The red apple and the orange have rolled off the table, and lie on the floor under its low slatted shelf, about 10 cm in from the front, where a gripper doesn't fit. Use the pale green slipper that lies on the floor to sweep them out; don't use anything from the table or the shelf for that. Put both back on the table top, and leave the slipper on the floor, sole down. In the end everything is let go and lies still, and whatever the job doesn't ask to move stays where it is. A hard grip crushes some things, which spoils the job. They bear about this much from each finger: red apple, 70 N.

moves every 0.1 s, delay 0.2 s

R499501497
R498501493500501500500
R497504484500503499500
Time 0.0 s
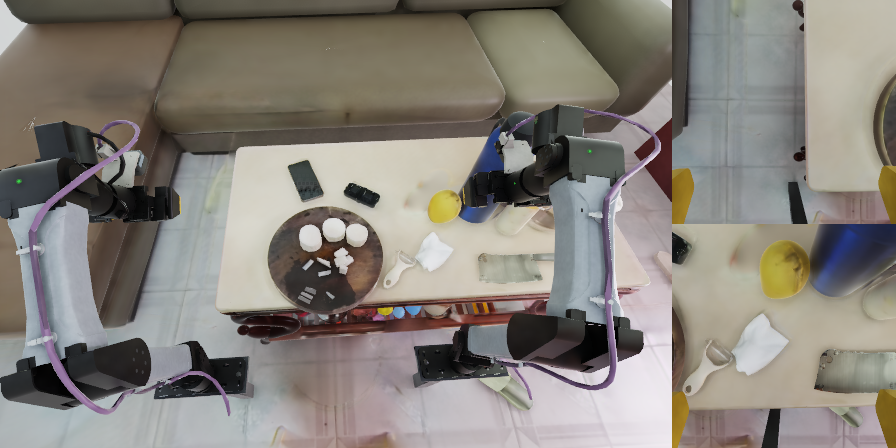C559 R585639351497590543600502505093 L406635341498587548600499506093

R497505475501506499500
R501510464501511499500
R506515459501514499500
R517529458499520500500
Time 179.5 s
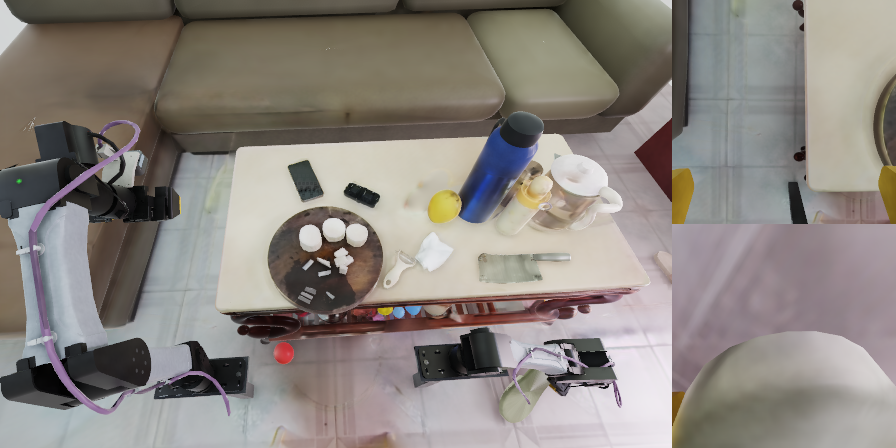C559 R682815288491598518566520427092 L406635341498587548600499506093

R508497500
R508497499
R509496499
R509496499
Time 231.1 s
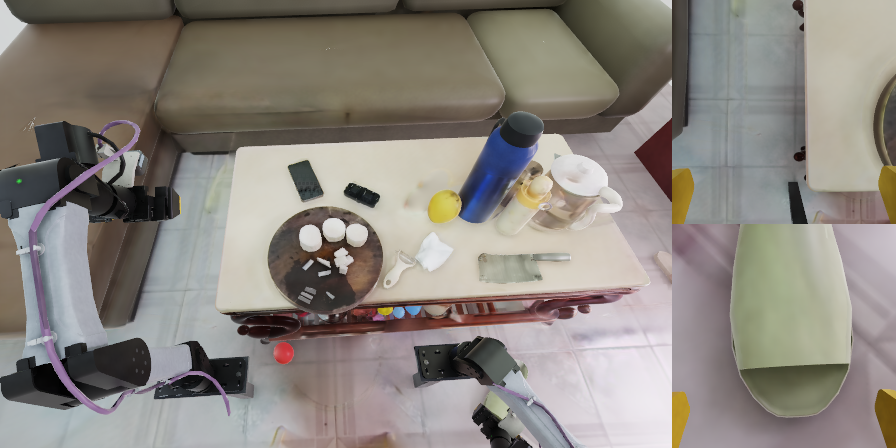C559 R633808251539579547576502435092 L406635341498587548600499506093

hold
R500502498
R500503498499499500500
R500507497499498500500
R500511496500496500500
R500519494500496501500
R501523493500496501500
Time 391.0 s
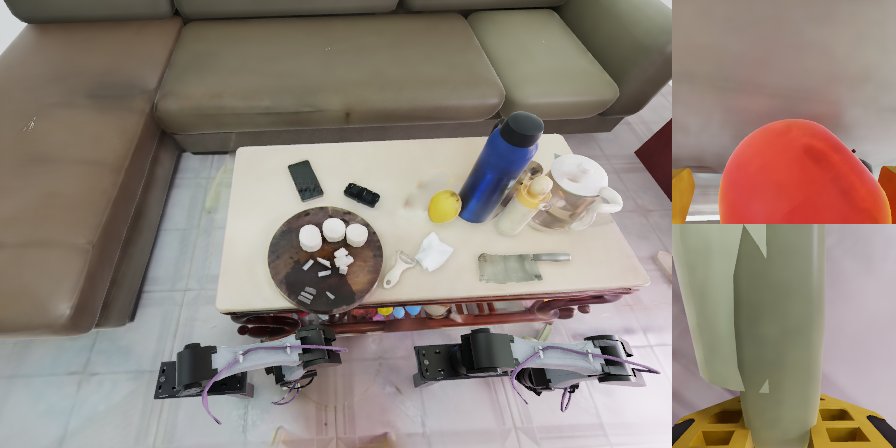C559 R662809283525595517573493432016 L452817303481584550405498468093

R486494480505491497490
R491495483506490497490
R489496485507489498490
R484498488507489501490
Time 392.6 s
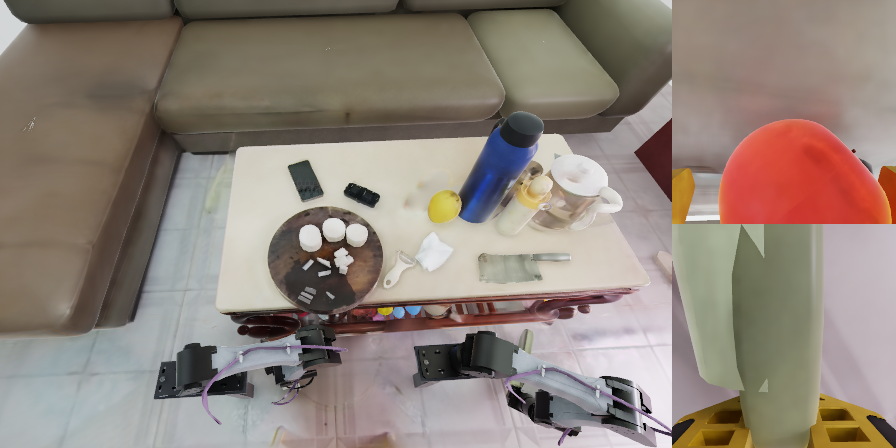C559 R654808269521593531589495454016 L452817303481584550405498468093

R480504508505501506490
R484504508504501505490
R487504507503500504490
R492503504
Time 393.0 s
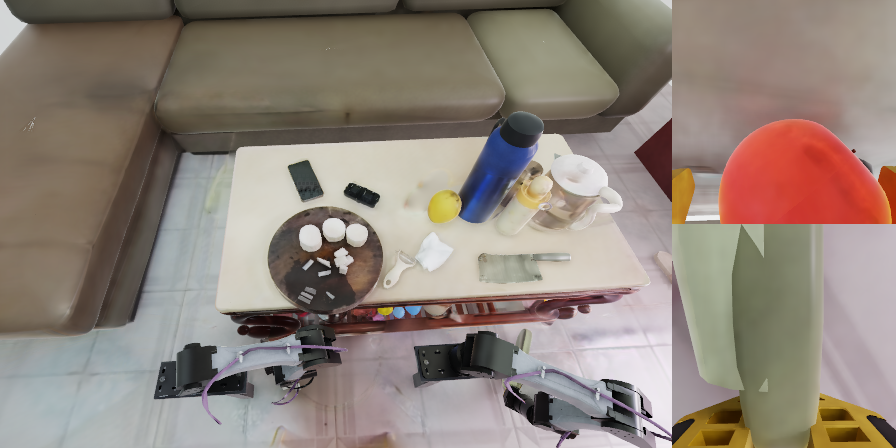C559 R651808269519592534588500453016 L452817303481584550405498468093

R497501501
hold
R502500499
R502500499
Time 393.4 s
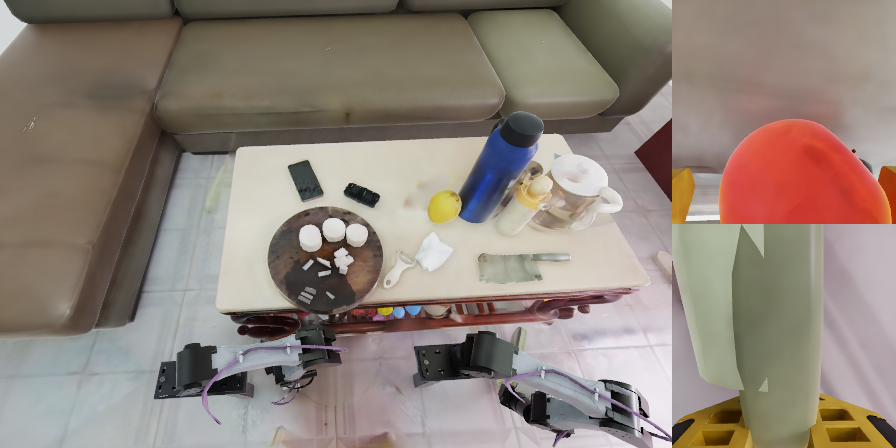C559 R648809271515592537588505453016 L452817303481584550405498468093

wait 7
L500500500500500500494
L500500500500500500494
L500500500500500500489
L500500500500500500489
L500500500500500500489
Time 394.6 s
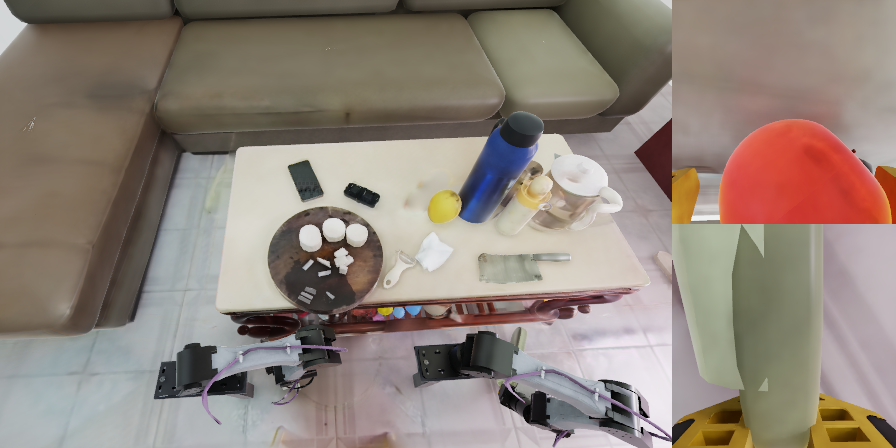C559 R648809271515592537588505453016 L452817303481584550405498468086

L500500500500500500489
L500500500500500500489
L500500500500500500489
L500500500500500500489
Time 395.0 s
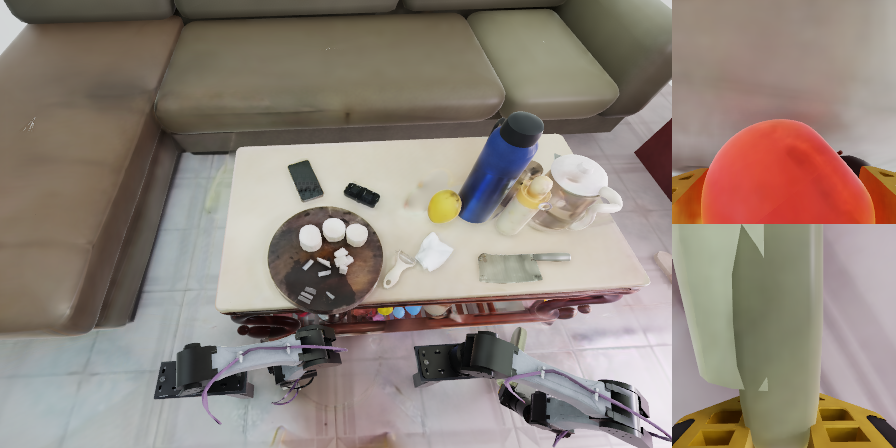C559 R648809271515592537588505453016 L452817303481584550405498468071

L500500500500500500494
L500500500500500500494
L509495501500499498494
L519490502501497496504
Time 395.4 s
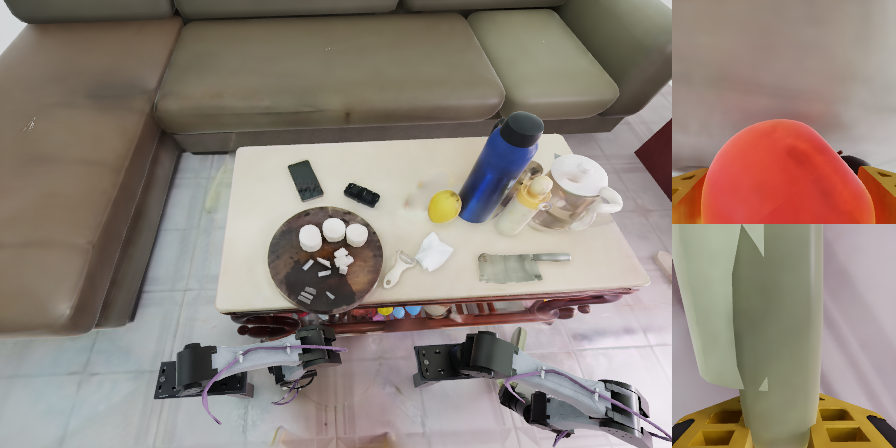C559 R648809271515592537588504453016 L452817303481584550405498468070

L519482499500493495500
L517474497500490495500
L513463492499484495500
L507457486498480496500
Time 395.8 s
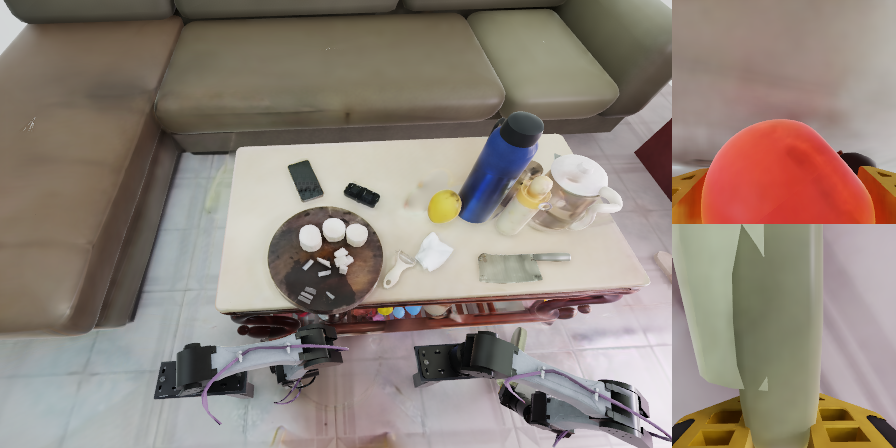C559 R648809271515592537588504453016 L455815303482585550407501464070

L505445480496473496500
L505437477496468495500
L507426473495462493500
L507419470495457493500
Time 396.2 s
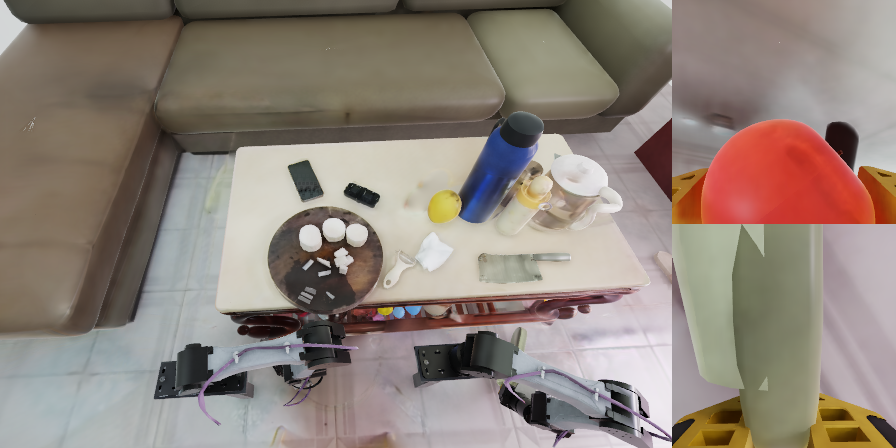C559 R648809271515592537588504453016 L459801300478587545415506448070

L503415468495454493500
L500414467494453494500
L493414467494452496500
L488415467493452498500
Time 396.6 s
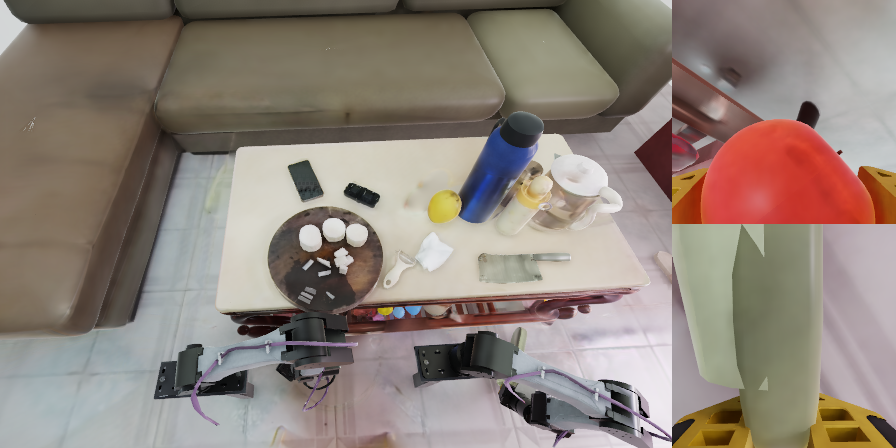C559 R648809271515592537588504453016 L468775294476592532442514419070

L485416469492452499500
L485415469492453499500
L484416471492453500500
L485417472492452500500
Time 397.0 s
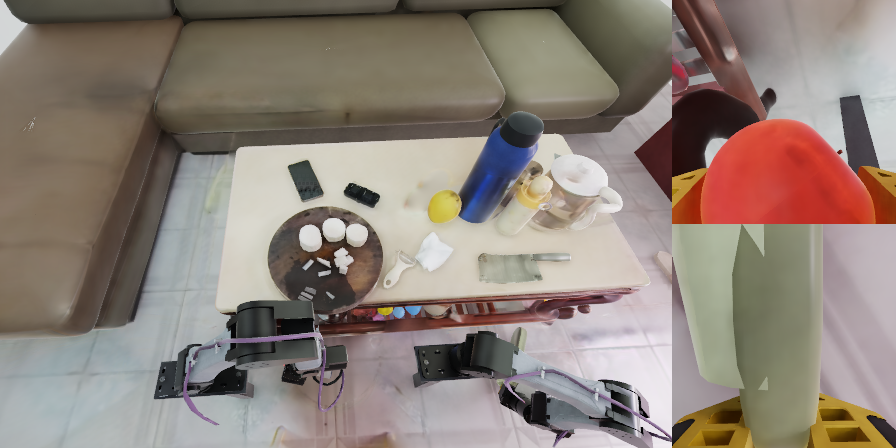C559 R648809271515592537588504453016 L471751288477596519479514403070

L483419476491452499500
L485420480491452498500
L488425490491451497500
L491431496490451496500
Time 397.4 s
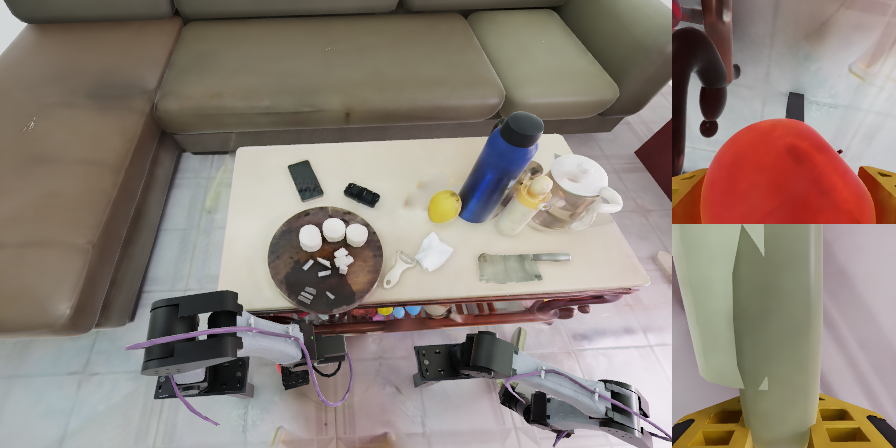C559 R648809271515592537588504453016 L472726282482598505522509403070

L487443506489452498500
L485452512488453499500
L483461518487454498500
L484466521488455497500
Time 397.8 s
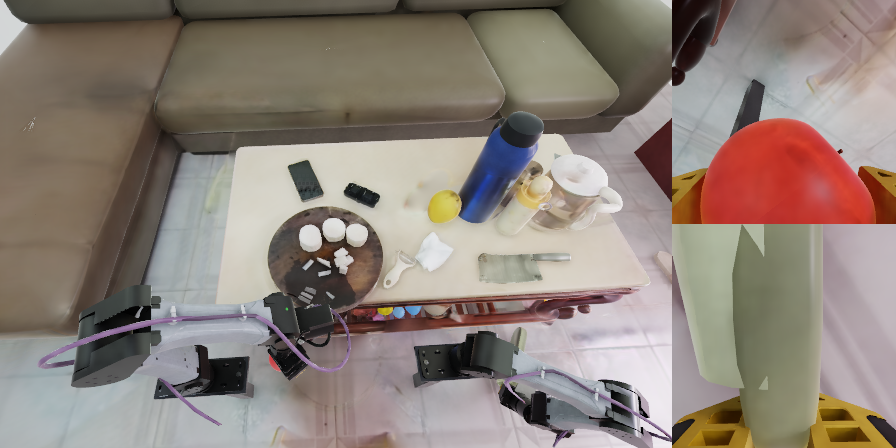C559 R648809271515592537588504453016 L470704284492599492569499428070

L484470523488457495500
L485472525489458494500
L485474527489458493500
L485475529490459492500
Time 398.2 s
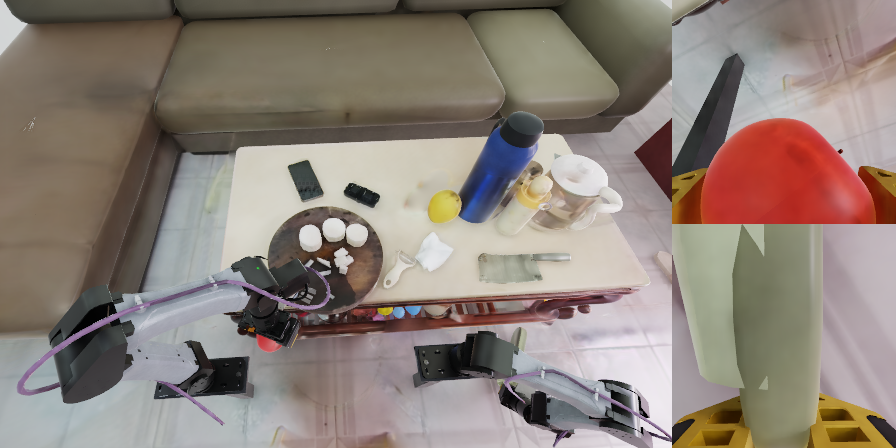C559 R648809271515592537588504453016 L462697294500598481595494469070

L486476530490459492500
L486477531491459491500
L486479532490459491500
L486483533490459491500
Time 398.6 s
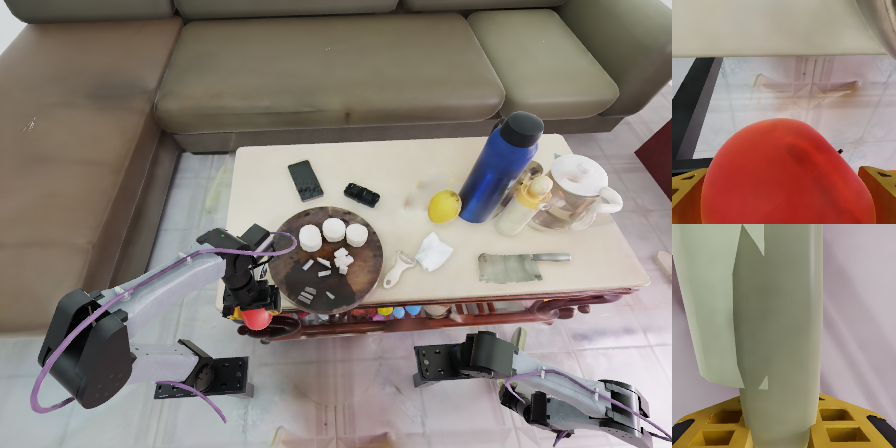C559 R648809271515592537588504453016 L455693304512597477599490510070

L487488534489459490500
L488490536490459489500
L491494536490460489500
L493497538491461489500
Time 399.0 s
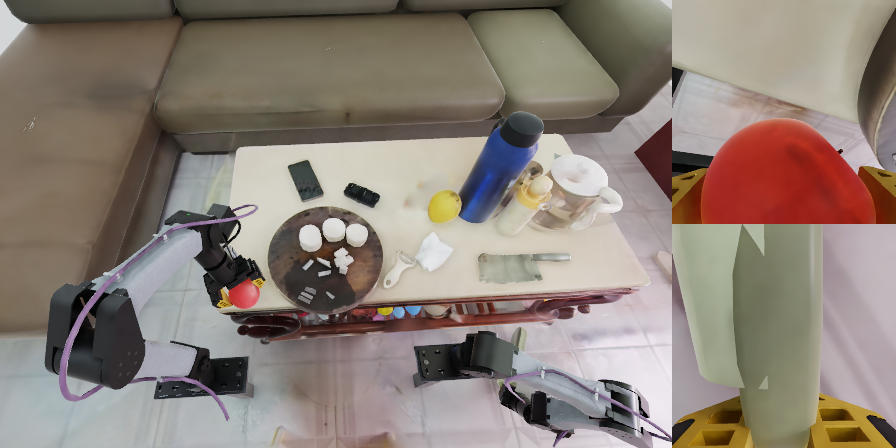C559 R648809271515592537588504453016 L445690316529594480581487557070

L498503537492464489500
L500507537494466490500
L504511533495470491500
L507513529495474491500
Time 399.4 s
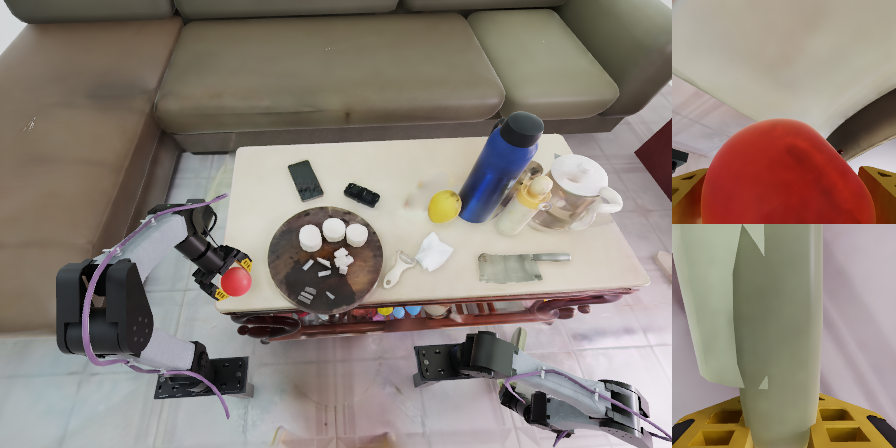C559 R648809271515592537588504453016 L439693324540590482553493584070

L509515523495478492500
L509517517495480492500
L509514511496484492500
L508510508497487493500
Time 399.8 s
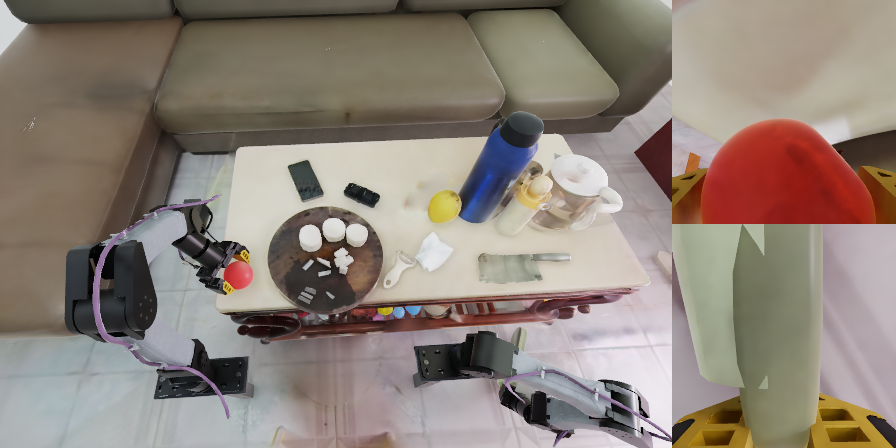C559 R648809271515592537588504453016 L438698330546588486534497594070

L508504508499491493500
L507500507500494494500
L507498506500495494500
L506498505500496494500
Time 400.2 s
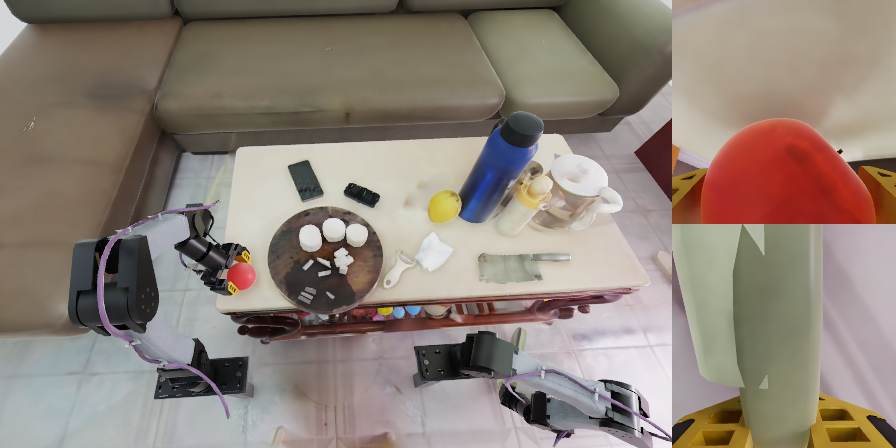C559 R648809271515592537588504453016 L439703331548587487524501597070

L506498504500496494500
L506498504500497494500
L506499503500497495500
L504499502499498496500
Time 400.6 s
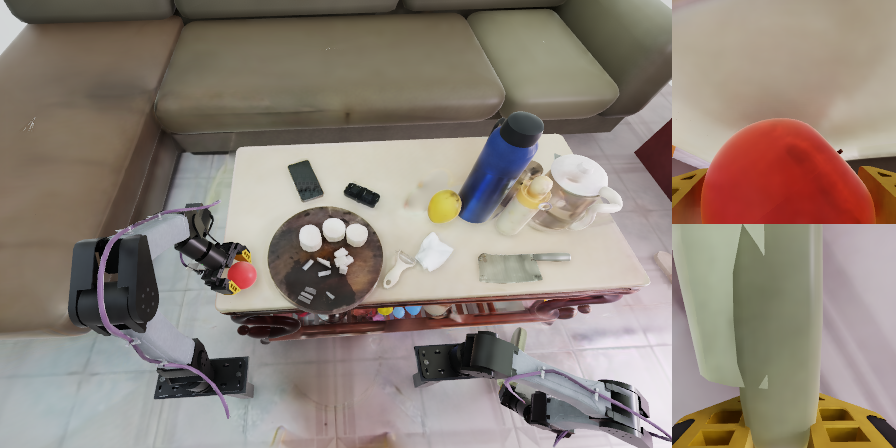C559 R648809271515592537588504453016 L439703332550586489521500598070

L503499501
hold
hold
hold
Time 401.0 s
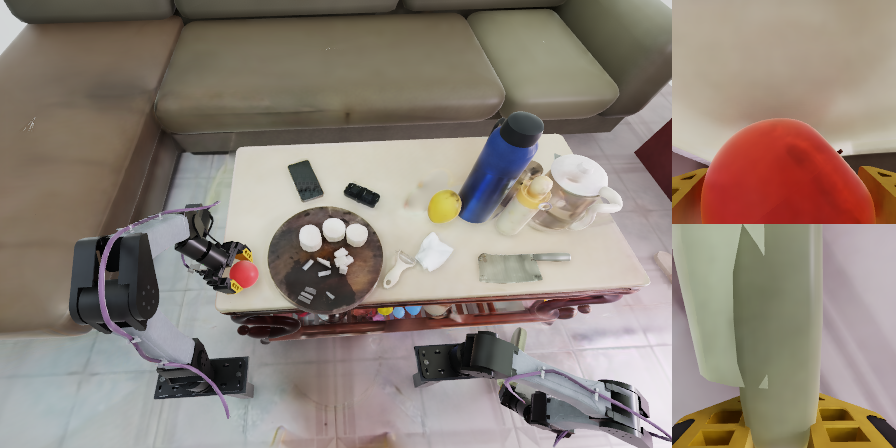C559 R648809271515592537588504453016 L440703333554584490519500598070

hold
L499499500500501501524
L499499500500501501524
L499499500500501501515
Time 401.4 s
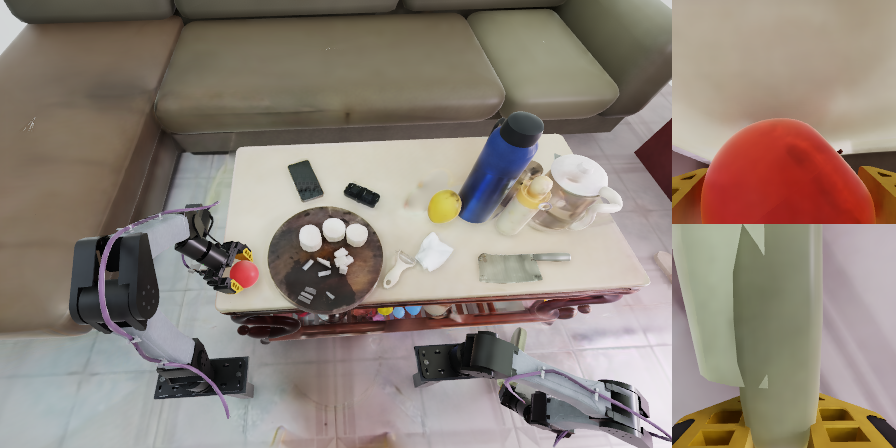C559 R648809271515592537588504453016 L440703333554583490519500598074

hold
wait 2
L498496500
L496492500
L492483501
